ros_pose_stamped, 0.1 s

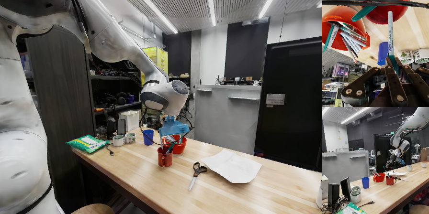R 532 -28 178, 41 53 -74, -79 61 0, 12. Camera -35 -407 447, 82 54 -19, 55 -84 -1
pose: {position: {x: 0.5323, y: -0.0277, z: 0.1776}, orientation: {x: -0.414, y: 0.836, z: 0.158, w: 0.323}}
gripper: {position: 0.0121}

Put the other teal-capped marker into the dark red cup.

pose: {position: {x: 0.5214, y: -0.0407, z: 0.1398}, orientation: {x: -0.415, y: 0.836, z: 0.159, w: 0.321}}
gripper: {position: 0.0000}
